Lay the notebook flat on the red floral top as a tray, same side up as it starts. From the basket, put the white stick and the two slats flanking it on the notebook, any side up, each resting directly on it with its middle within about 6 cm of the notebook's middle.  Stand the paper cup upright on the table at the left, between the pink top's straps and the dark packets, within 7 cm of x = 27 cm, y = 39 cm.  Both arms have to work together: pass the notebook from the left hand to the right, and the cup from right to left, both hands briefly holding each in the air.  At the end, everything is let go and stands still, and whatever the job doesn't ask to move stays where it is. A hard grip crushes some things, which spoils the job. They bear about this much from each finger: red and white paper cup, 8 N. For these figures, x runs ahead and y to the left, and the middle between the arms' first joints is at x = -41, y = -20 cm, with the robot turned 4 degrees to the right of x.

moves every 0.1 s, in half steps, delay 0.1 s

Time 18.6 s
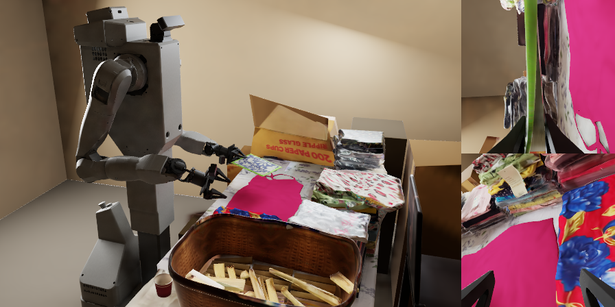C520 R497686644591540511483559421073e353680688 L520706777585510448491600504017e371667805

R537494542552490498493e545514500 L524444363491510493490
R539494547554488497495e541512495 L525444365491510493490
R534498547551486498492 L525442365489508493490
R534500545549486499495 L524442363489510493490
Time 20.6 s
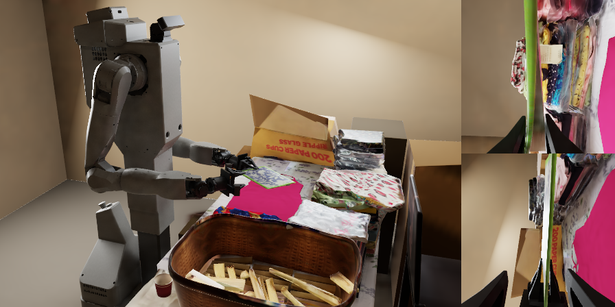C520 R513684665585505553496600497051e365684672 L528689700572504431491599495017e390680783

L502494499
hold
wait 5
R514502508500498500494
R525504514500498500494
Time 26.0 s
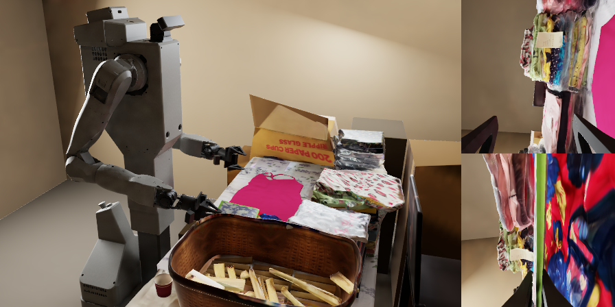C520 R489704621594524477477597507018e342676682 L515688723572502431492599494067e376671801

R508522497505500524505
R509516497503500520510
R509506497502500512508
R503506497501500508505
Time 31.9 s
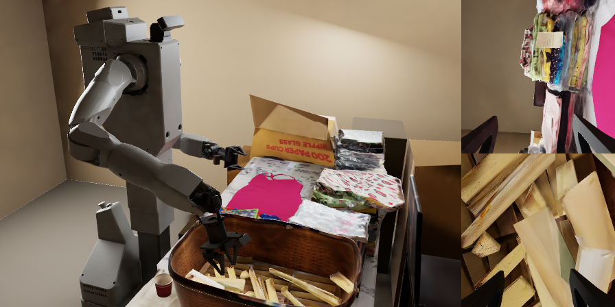C520 R494697519526596485440504420057e386615571 L515688723572502431492599494067e376671801

R442486425500518513500e508446482
R457482441499514509500e504460488
R474480458500510504500e502474493
R494480479
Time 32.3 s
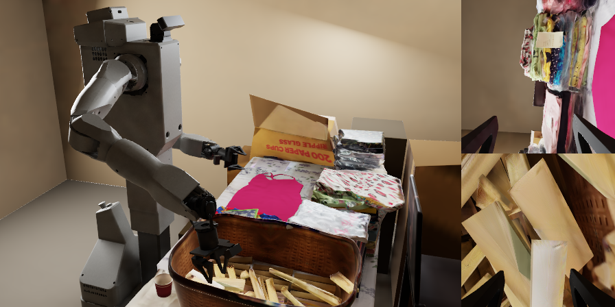C520 R486696510518597484434500425057e387609569 L515688723572502431492599494067e376671801

R506492498
R502504506
R502506506
R500506504
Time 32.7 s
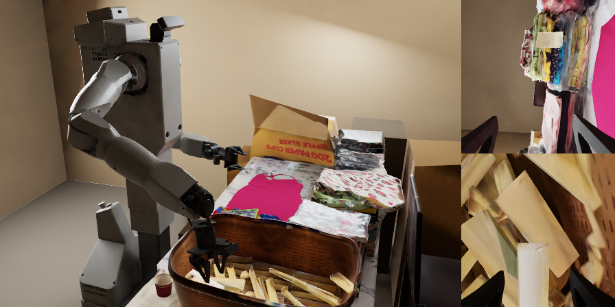C520 R486694508519597483433500426057e387608569 L515688723572502431492599494067e376671801

R500504504
R500504504
hold
R503506501497500499500
R504510499
R506514500
R506518500497500499500
R504516500
R502516499497500499496e506492498
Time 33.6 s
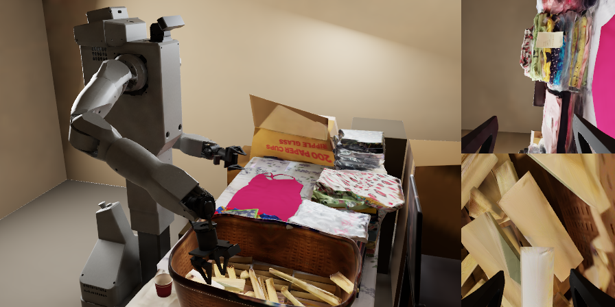C520 R488696508520596482433500426057e388609569 L515688723572502431492599494067e376671801

R503516497e508490497
R507504495499500496500
R519492493497502492500
R514498493498502494500
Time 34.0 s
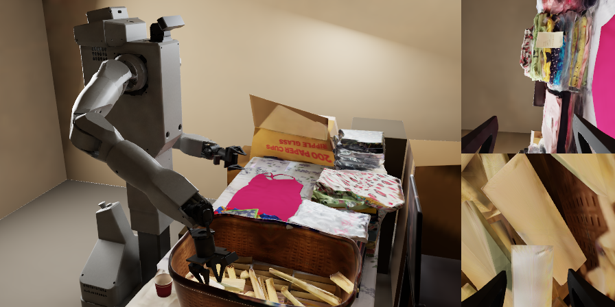C520 R486701509519596482433499426054e388609569 L515688723572502431492599494067e376671801

R505508496
R504514499
R504514500
R502512499e508492497
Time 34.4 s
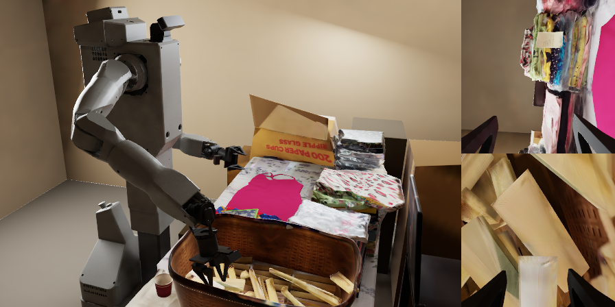C520 R488701508521596481433501426054e390609569 L515688723572502431492599494067e376671801

R500514500e508490497
R504510499
R506508498
R506510500
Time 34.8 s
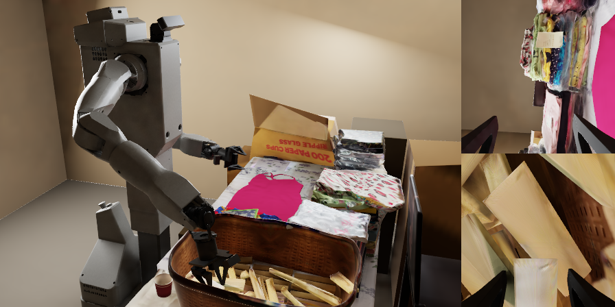C520 R488704508521596481432500426054e391608569 L515688723572502431492599494067e376671801

R506514500
R505512502
R500500500500500500500
hold
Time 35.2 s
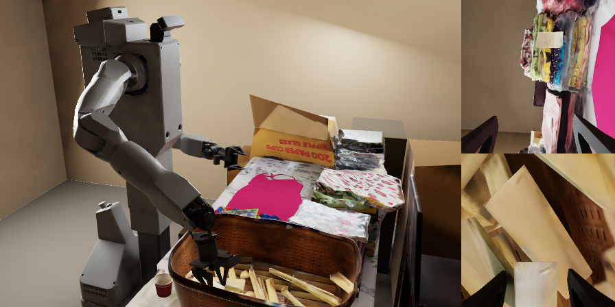C520 R488704508521596482432501426054e391608569 L515688723572502431492599494067e376671801

hold
hold
R499502498500500500474
R497502499500500500474
R499502498500500500485
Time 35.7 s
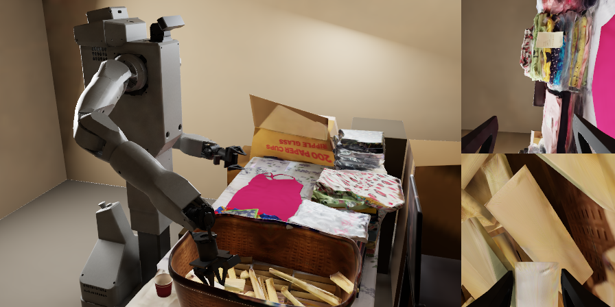C520 R488704508522596482432502426035e391608569 L515688723572502431492599494067e376671801

R497502499498500501493
R499502498498500501493
R499500498500500500493
hold
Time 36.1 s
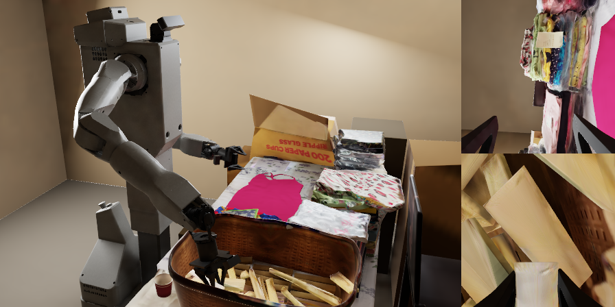C520 R488704507522596482432501426035e391608569 L515688723572502431492599494067e376671801

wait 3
R500488500
R500474500
R501448502499498498490
R501432508499496498490
R505414526494484489490
R512406545491472482490
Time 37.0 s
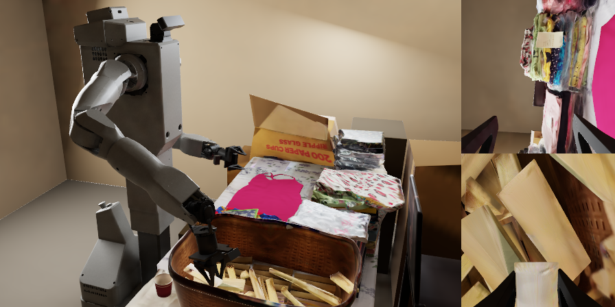C520 R488696511522596481437500423035e385604568 L515688723572502431492599494067e376671801

R513402576489460476490
R510398586487456475490
R512400602488456474490
R513406604489462476490
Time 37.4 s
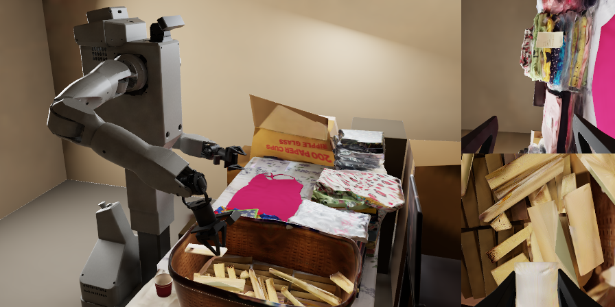C520 R491679529542589484463501407035e371596567 L515688723572502431492599494067e376671801

R515424616490470480490
R515440627494474485490
R514460636497482491490
R514472636497490492490
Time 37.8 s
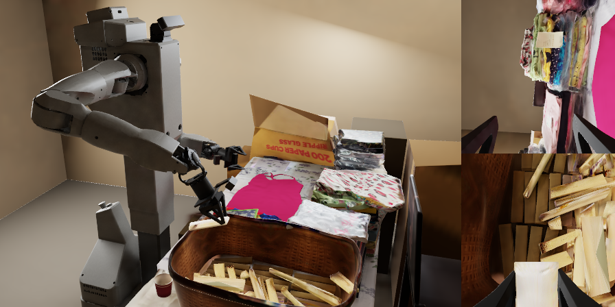C520 R493669550553584488479499402035e362591568 L515688723572502431492599494067e376671801

R518480641500494496490
R517486645501494497490
R524500640502494499490
R533516648503494501490
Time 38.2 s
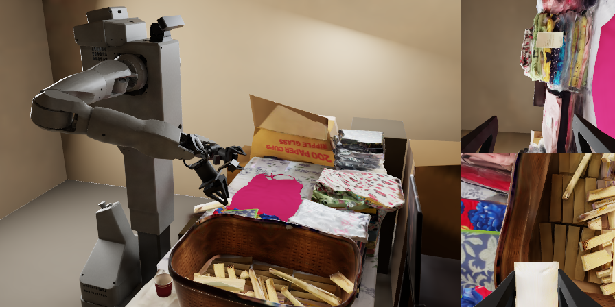C520 R496666575555583488481498402035e363592568 L515688723572502431492599494067e376671801

R541542640505498507490
R547556634506500511490
R554576623508502516490e611588512
R557588613507504519490e619596522
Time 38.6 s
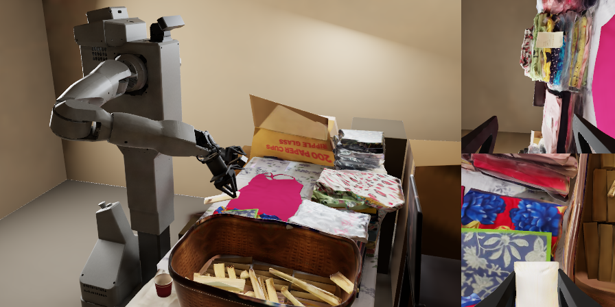C520 R504673599551585489482499402035e378600567 L515688723572502431492599494067e376671801

R557604607506508523490e625600533
R559616614507510525490e639598542
R557604613508506521490e627584543
R552588600506506517490e611568540
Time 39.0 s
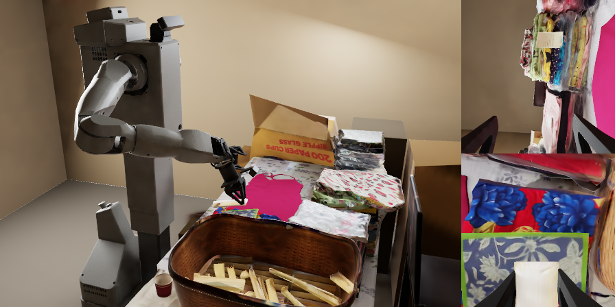C520 R512688613540591489477499403035e396613571 L515688723572502431492599494067e376671801

R537572572504504511490e580546532
R523556545504502505490e549528522
R510536520
R504524499
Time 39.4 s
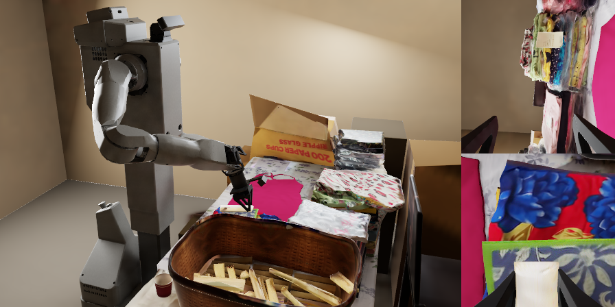C520 R516700625535593492476500403035e407620576 L515688723572502431492599494067e376671801

R506510493
R504502499
R503498503
R503496503
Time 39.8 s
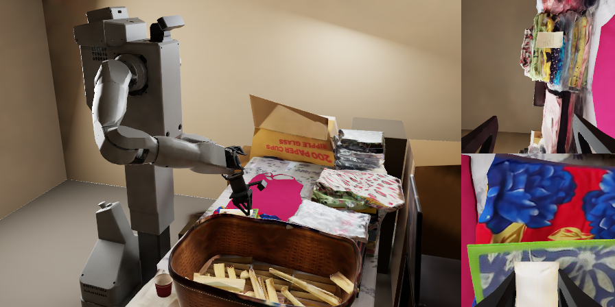C520 R516703623535593491475500403035e408621576 L515688723572502431492599494068e376671801

R503496503
R503496503
R501498504
R501498502
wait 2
R505502502500496500490
R508506505500492500490
R507510508498492501490
R504514505
R503512503e513492500
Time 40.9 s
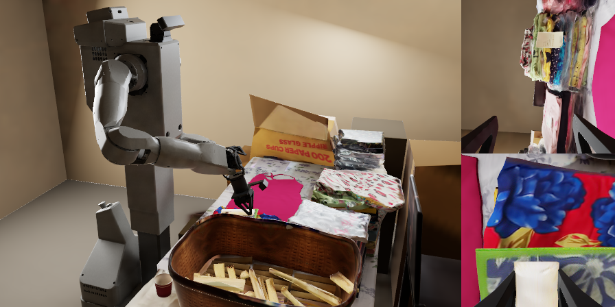C520 R518703624536593492478500402035e409621577 L515688723572502431492599494067e376671801

R501514502e510490498
R504510499
R500500500
R500500500
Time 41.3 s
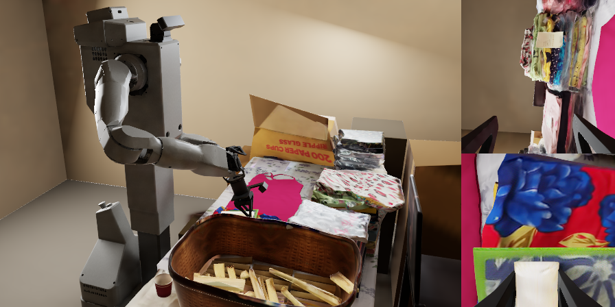C520 R518706625535593492479500402035e410621577 L515688723572502431492599494067e376671801

hold
hold
R498498501500500500514
R500496500500500500511
R499496498500500500508
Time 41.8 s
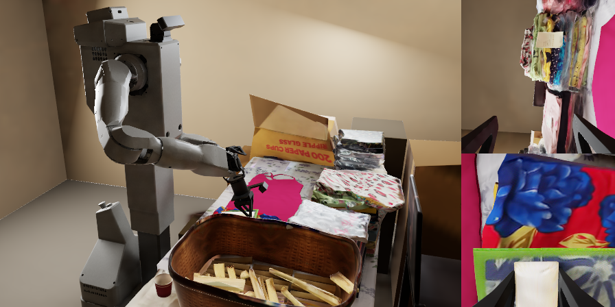C520 R518706625535593492479500402040e410621577 L515688723572502431492599494068e376671801

R499496496
R499494498
R499492498
R499480498
R499470498
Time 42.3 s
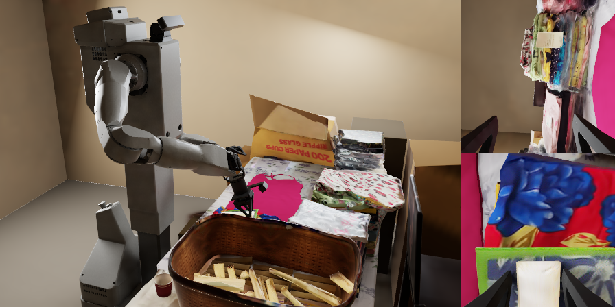C520 R517705626535593492479500402045e410620576 L515688723572502431492599494068e376671801

R500446494
R496432484
R484426461497500491505
R470430443494500485505
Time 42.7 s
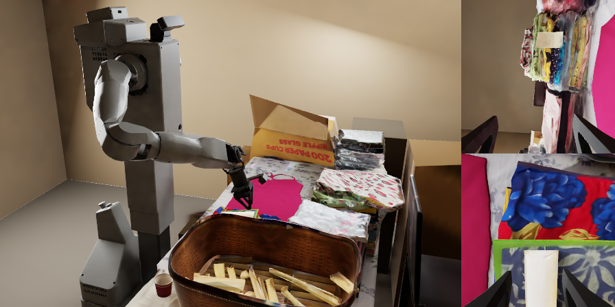C520 R517693625537593493480501402046e406616574 L515688723572502431492599494068e376671801

R448428417494500483511
R436420402495500481508
R433410393494500479511e363424470
R427404384492500477508e354420479
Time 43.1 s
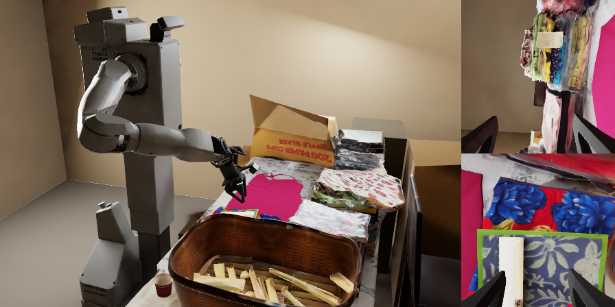C520 R508682613547588492482501402058e390607569 L515688723572502431492599494068e376671801

R429404366489502481512e355422488
R427408350486502486508e356424498
R431426331483506495505e377434503
R435444319481508505500e402446506
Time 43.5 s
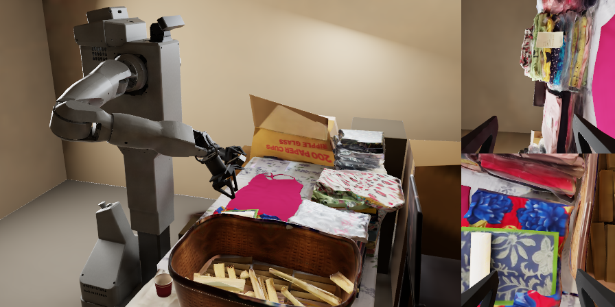C520 R500669594554583488482497402069e372597567 L515688723572502431492599494068e376671801

R450470318478512515500e444468504
R467492331478514521500
R481510358481512524500
R488516374484510525500
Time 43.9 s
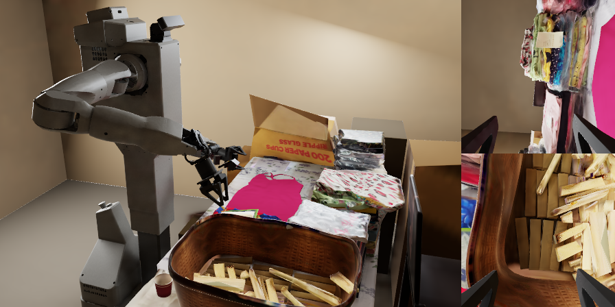C520 R493663562545585472476481405069e364592567 L515688723572502431492599494068e376671801

R479532380481512528500
R472540378474514529500
R459566396469518533500
R449586414468520535500
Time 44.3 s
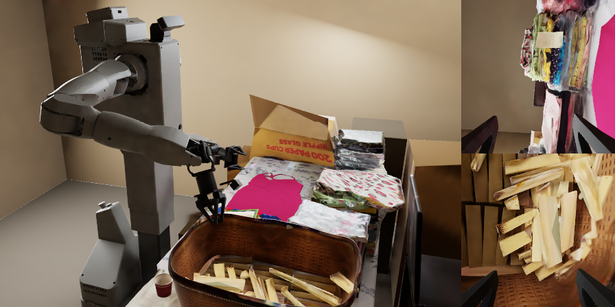C520 R487669537524586455473461412069e370595567 L515688723572502431492599494068e376671801

R452590445475516531500
R462580465483512523500
R473560474489506510500
R477558483495502504500
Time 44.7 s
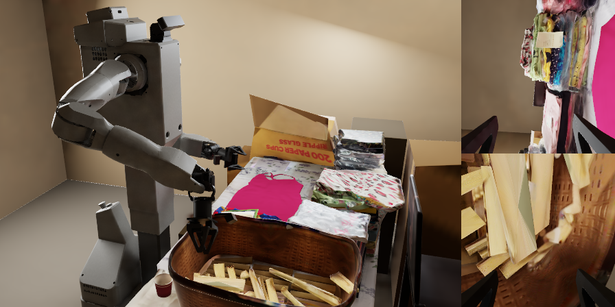C520 R477688526501579439474441423069e377601567 L515688723572502431492599494068e376671801

R478548491
R478540493
R486532497
R492524496
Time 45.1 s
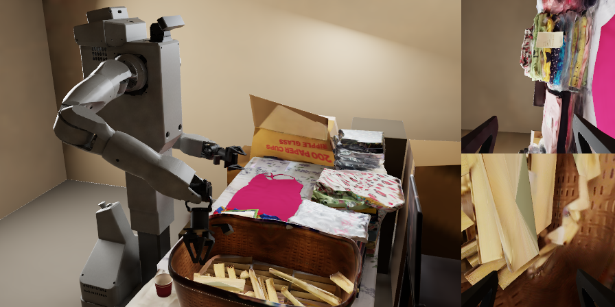C520 R474695524501579438473441424069e377603567 L515688723572502431492599494068e376671801

R493518498
R494514496
R495512498
R497508499
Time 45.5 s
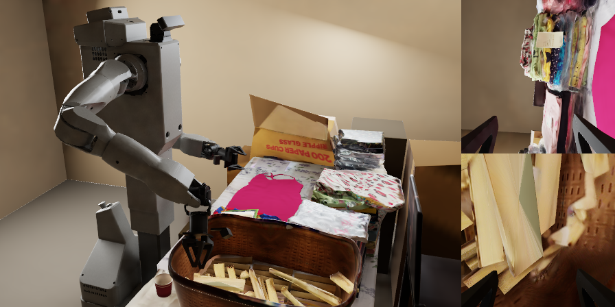C520 R473697523501579438473441424069e378603568 L515688723572502431492599494068e376671801

R498504501
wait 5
R497504499
R497510497501502502500
R494514496
R495516498
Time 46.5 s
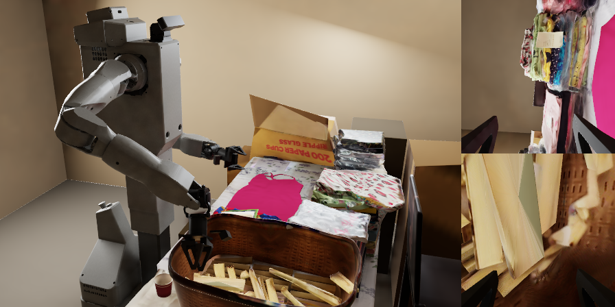C520 R472699523500579438473440424069e378604568 L515688723572502431492599494068e376671801

R496514501
R497512497
R497510492501500502500
R498506490
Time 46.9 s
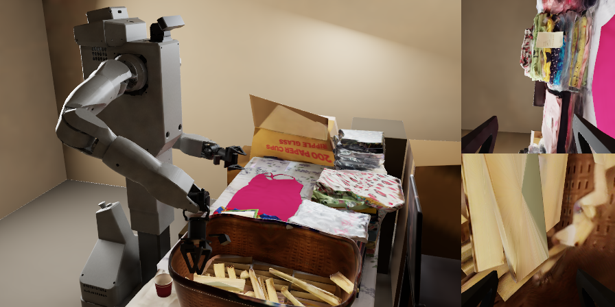C520 R472701522500579439473441424069e378605568 L515688723572502431492599494068e376671801

R498504490
R498504488
R498502488
R496502489
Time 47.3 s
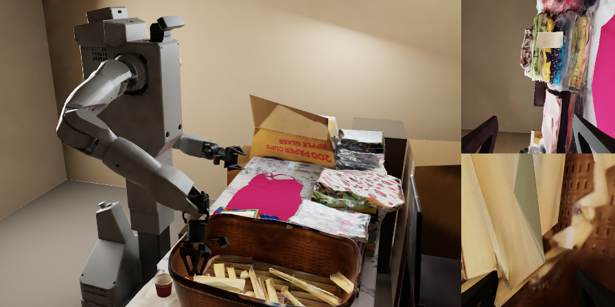C520 R471702520499579439473441424069e379605568 L515688723572502431492599494068e376671801

R498502488
R498502488
R495504487
R494506485
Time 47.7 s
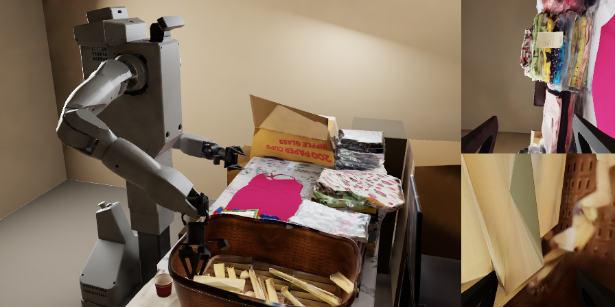C520 R471703519500580440474442423069e379605568 L515688723572502431492599494068e376671801

R494506483
R494506483
R493506481
R493504481
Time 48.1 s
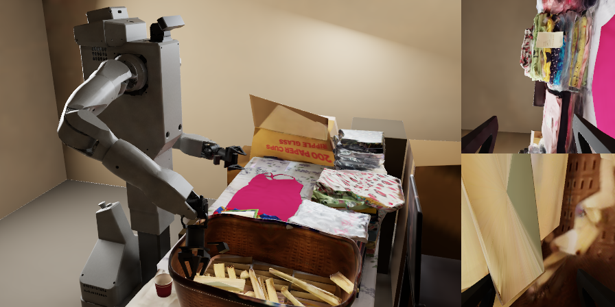C520 R471705518500580440474442423070e380606568 L515688723572502431492599494068e376671801

R492506479
R500500500500500500500
hold
hold
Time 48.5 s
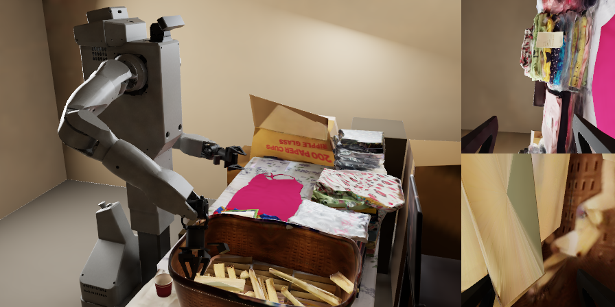C520 R471705518500581441474443422070e380606568 L515688723572502431492599494068e376671801

hold
R498502501504502499500
R499504503509502497500
R501506508517504494500
R504508518524506491500
R505510524528508490500
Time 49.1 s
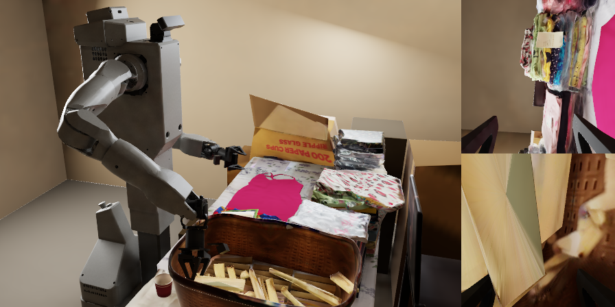C520 R471706518501585447471449419070e379605568 L515688723572502431492599494068e376671801

R505510524528506490500
R502506518521504492500
R502504518517504494500
R503502514510502498500
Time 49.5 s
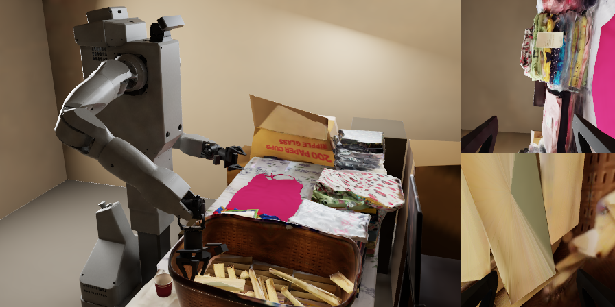C520 R471707520505591458465462414069e378604568 L515688723572502431492599494068e376671801

R502502510506500500500
R503500508
R503500508
R503500508
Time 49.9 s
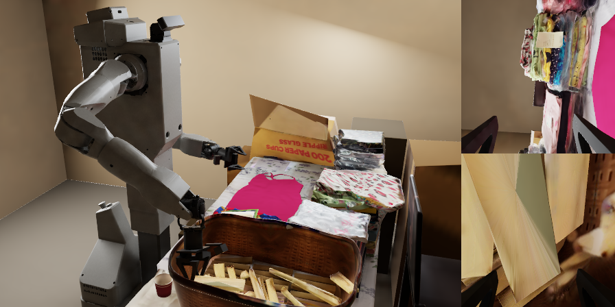C520 R471707520505591459465463414069e378604568 L515688723572502431492599494068e376671801

R503500508
R502500506
R502500506
hold
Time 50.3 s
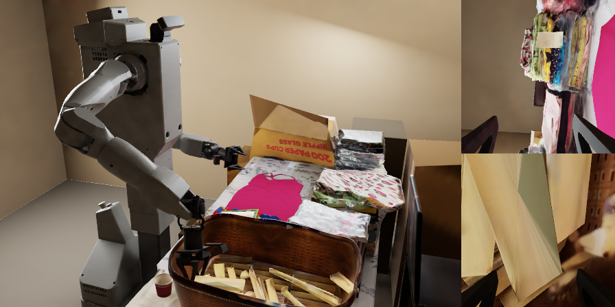C520 R471707521505591460465464414069e378604568 L515688723572502431492599494068e376671801

hold
hold
hold
hold
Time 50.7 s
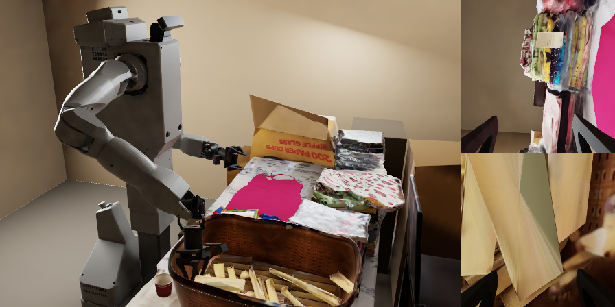C520 R471707521505592460465464413069e378604568 L515688723572502431492599494068e376671801

hold
hold
hold
R502488499
R501476497
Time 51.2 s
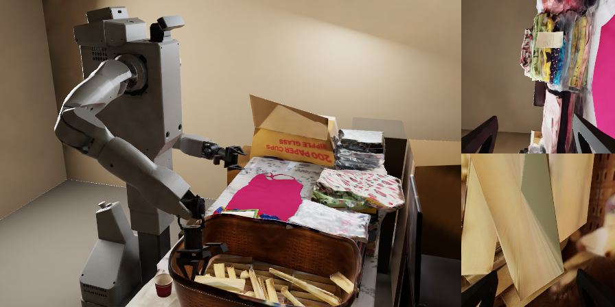C520 R471707521505592461465465413069e377604568 L515688723572502431492599494068e376671801

R504460499501500497500
R506446493500502496500
R507456502507506491486
R518470513513508484486
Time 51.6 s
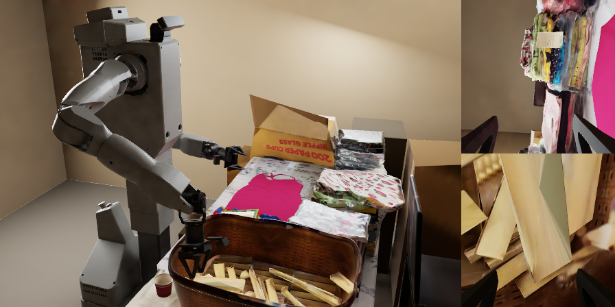C520 R472703525506593465465469412067e376602567 L515688723572502431492599494068e376671801

R522488530518508479478
R524496536521508477486
R510504522513506484489
R499512503505504492500
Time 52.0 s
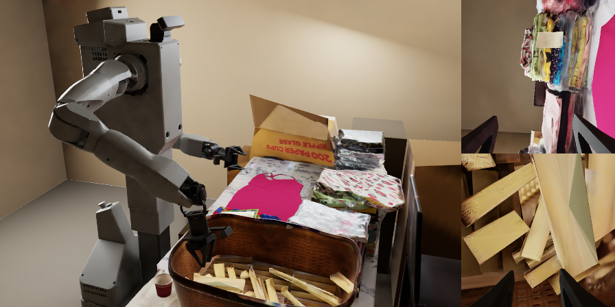C520 R479700533520596479457489410039e374600567 L515688723572502431492599494068e376671801

R493516492
R494516489
R493516488
R493516486
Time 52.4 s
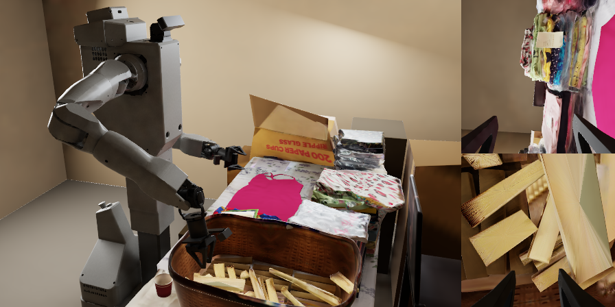C520 R478702533521596480456491410038e373601567 L515688723572502431492599494068e376671801

R497510491
R499506492
R499502492
R498500490
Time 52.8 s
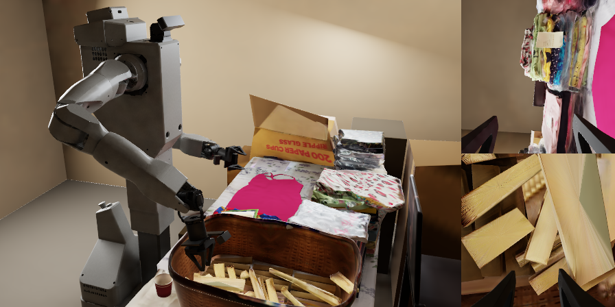C520 R478703533521596480456491410038e374601567 L515688723572502431492599494068e376671801

R498500490
R498500490
R497500492
R498498494
R499500496
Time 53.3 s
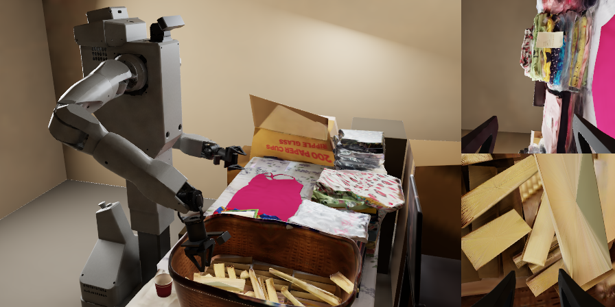C520 R478704532521596479456490411038e374601567 L515688723572502431492599494068e376671801

hold
R499504498500504500500
R500508500500510500500
R503512503501514502500
R505516509501514502500
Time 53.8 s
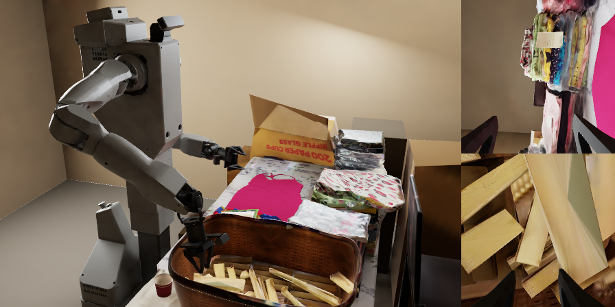C520 R477705531518596477451489414038e374602568 L515688723572502431492599494068e376671801

R508514510502510499500
R505514509502510499500
R501514504500514500500
R503510503500512500500
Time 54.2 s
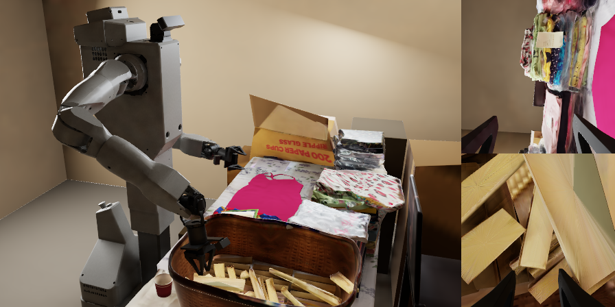C520 R477708532516596475444488418038e376604568 L515688723572502431492599494068e376671801

R505512507
R506512504500504500500
R503510501
R503512503
